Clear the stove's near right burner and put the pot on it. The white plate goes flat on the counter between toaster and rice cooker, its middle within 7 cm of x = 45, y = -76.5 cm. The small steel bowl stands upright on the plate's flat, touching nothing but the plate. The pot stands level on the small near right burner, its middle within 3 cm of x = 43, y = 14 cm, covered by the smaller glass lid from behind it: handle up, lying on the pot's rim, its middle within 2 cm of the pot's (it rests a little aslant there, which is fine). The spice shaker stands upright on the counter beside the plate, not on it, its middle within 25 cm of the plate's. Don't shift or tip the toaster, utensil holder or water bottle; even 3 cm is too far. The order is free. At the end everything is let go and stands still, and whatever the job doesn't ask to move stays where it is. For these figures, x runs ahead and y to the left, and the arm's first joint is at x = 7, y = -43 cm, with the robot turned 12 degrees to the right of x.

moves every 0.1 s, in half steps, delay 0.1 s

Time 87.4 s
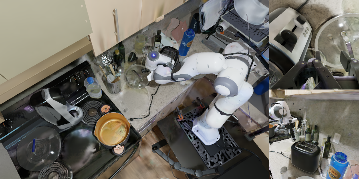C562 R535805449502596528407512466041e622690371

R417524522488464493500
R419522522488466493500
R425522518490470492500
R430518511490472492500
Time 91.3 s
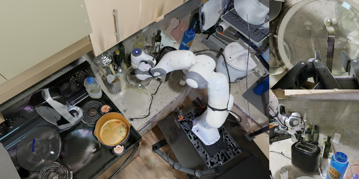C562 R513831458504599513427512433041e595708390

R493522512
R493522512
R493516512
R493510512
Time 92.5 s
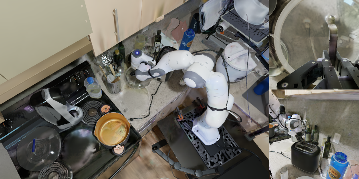C562 R512834460502599514427511433014e594709391

R500500500500500500486
R500500500500500500486
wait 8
R498470490
R493440480
R495404448498498500490
R502370420498496500490
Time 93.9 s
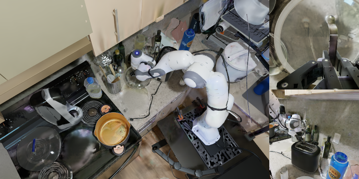C562 R510833459501599514427511433014e595708390

R510380427
R527378405498494498490
R543384386496492498490
R549384363494490498490
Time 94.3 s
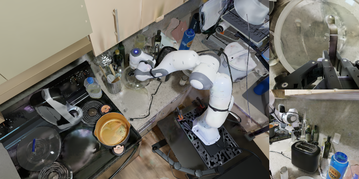C562 R509818449500599514429509430014e601702384

R545406390494492498490
R546402382494492500490
R548398376492492502490
R549390361490492502490
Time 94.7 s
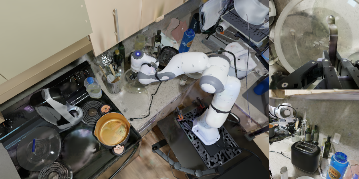C562 R511807434499599513432509427014e610695376

R545408388492494502490
R544404382492492502490
R546402376492490502490
R539396360490488502490
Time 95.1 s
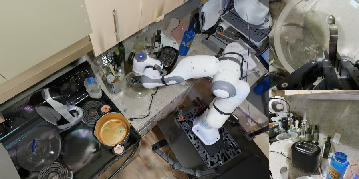C562 R514796419498599510435507424014e619690368

R533416386492490502490
R528414380492488502490
R521426391492486502490
R513432389492484500490
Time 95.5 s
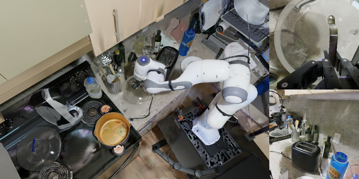C562 R515786403496600509440505420014e627688361

R507436390492484500490
R508446412492486500490
R500448414492484500490
R490448412492484500490
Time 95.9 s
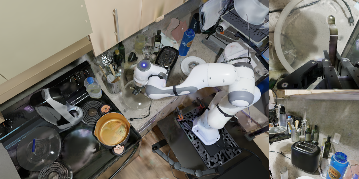C562 R514780391495600508446504416014e631687358

R481446403492480500490
R484450415492482500490
R478454415490480500490
R470458415490478498490
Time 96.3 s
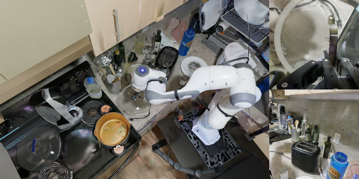C562 R510777380494600507453503412014e630688357

R460462410490474498490
R464466422492478496490
R456472422492476496490
R450476422492474496490
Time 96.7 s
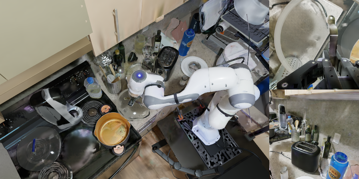C562 R504774370493600506461502408014e627688357

R442476419492472496490
R453476432494476496490
R449478432496474496490
R445478433496472496490
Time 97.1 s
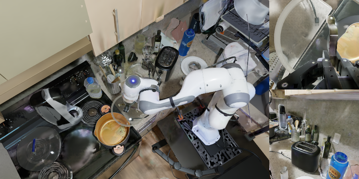C562 R496774360492600503471500404014e620689358

R438478427498470496490
R449478438498474496490
R447480438498474496490
R449480440500474496490
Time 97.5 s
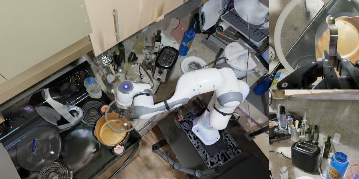C562 R488775351492600501482500402014e612692359

R451478442500476496490
R457478446500478496490
R468478458500482496490
R474476465500482496490
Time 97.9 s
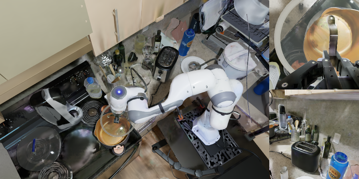C562 R481775344492600501490500400014e605694360

R480476469500484496490
R485474471500486496490
R489476473500486496490
R491476472500488496490
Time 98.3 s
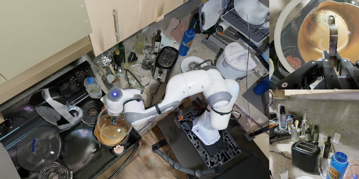C562 R477775342492600501494500400014e601696360

R491476472500488496490
R493476472500488496490
R495476474500488496490
R499476480500490496490
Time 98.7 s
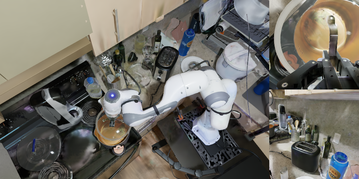C562 R475775339492600500497500400014e599698360

R503476484500490498490
R505476486500492498490
R507476488502492498490
R507474488502492498490
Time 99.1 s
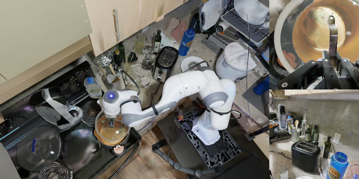C562 R474775339493600500498500400014e598698360

R507478488500494498490
R506484492
R504492498
R504498502
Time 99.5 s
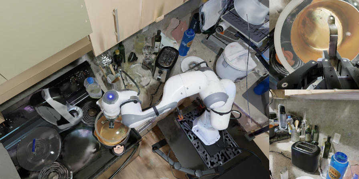C562 R475772337493600500501500400014e598698359

R504500504
hold
hold
R504500496
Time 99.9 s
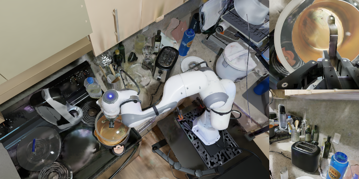C562 R475772338493600500501500400014e598698359

R504500496
R504500496
hold
hold
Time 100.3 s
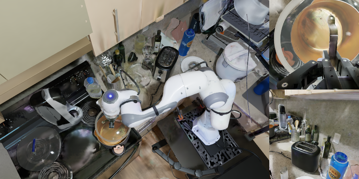C562 R475772337494600499501499400014e598698359

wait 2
R492522490504500500490
R483542481508500500490
R481544481508500500490
R475554485508502500490
R472556491506504502490
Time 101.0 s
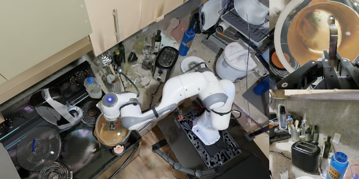C562 R476776334496600501503501400014e596699359

R468556498506504504490
R468544500504504506490
R472540499504504506490
R476534499504504506490
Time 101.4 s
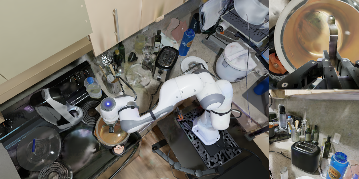C562 R474782334497600502502502400014e594701358

R478532501504502506490
R480530501504502506490
R480528501504502506490
R480528501504502506490
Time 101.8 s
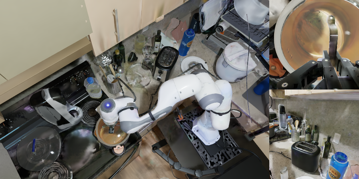C562 R474785334497600502502502400014e593702359

R480528501504504506490
R480526501504504506490
R480522501504504506490
R482518499504502506490
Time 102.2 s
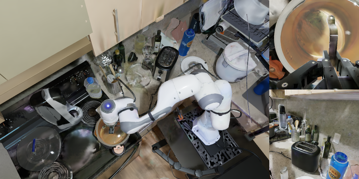C562 R474787334497600502502502400014e592702359

R482518499504502506490
R482516497504502506490
R486516497502502504531
R490512494500502502531
